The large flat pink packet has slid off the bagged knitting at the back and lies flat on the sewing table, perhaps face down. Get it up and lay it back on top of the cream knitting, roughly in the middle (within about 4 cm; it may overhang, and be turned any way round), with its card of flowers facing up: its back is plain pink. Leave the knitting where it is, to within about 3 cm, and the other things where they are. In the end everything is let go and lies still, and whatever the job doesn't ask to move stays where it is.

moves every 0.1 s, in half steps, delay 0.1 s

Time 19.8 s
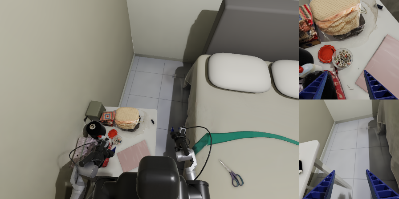C563 R548819343489546588596527497057e565772217 L423789301529572563588506454070e396744194

R493520497502506512500e499500496 L510514474493508505500
R498514498503504508500e508498499 L507510483496506503500
R495514495503502506500 L505510481496506503500
R493514493504504511500 L506514477495508505500
R492520489504506513500 L508516474493510505500
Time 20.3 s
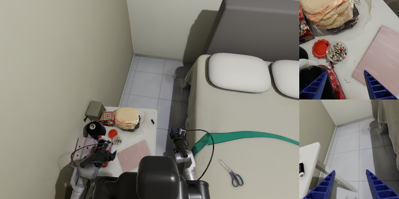C563 R546822342489542590593536494057e564772216 L425792296530576558585507448070e396742192

R490520490504506513500 L507516472493508505500
R492518491502506514500 L507516472493508505500
R492518489504504511500 L508516474493510505500
R489516486504504513500 L506516475493510505500
R487520482503504516500 L506516475493510507500
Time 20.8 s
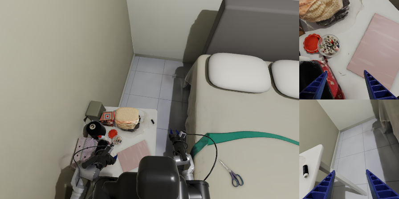C563 R544826340489536593587548492057e561773214 L427796289531581550580507440070e395739191

R487516486504504513500 L506518475493510507500
R489516486504504511500 L506514477493508505500
R487516482502502514500 L506516477493508505500
R486516480503502516500 L506518477493510505500
R488516478505502515500 L508520474493510505500
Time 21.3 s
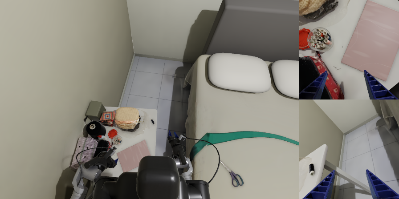C563 R541829337488531594581558492057e561772213 L428800284530585544575508434070e394737191

R488516476505502515500 L506518477493510505500
R491514481502502510500 L505512481493508505500
R491512481502500510500 L504514485495508505500
R486508478504500513500 L505516485495508505500
R487512472502500514500 L505518481493510505500
